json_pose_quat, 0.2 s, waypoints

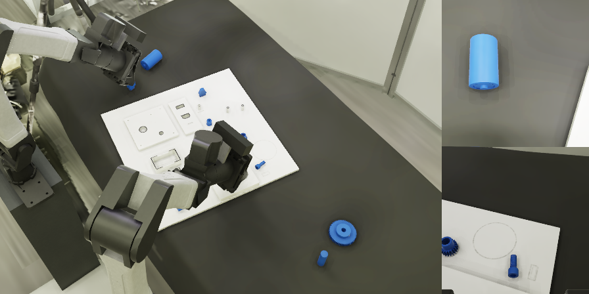R 399 -102 50, 86 7 -50, 9 -100 1, 24. L 356 313 44, 63 11 -77, 17 -98 0, 9. Camera -62 -598 1098, 37 45 -81, 78 -63 0
{"right": {"position": [0.399, -0.102, 0.050], "rotation": [0.017, -0.866, -0.040, -0.499], "gripper": 0.024}, "left": {"position": [0.356, 0.313, 0.044], "rotation": [0.030, -0.937, -0.082, -0.338], "gripper": 0.009}}

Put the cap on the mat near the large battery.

{"left": {"position": [0.353, 0.313, 0.036], "rotation": [0.028, -0.940, -0.083, -0.329], "gripper": 0.000}}
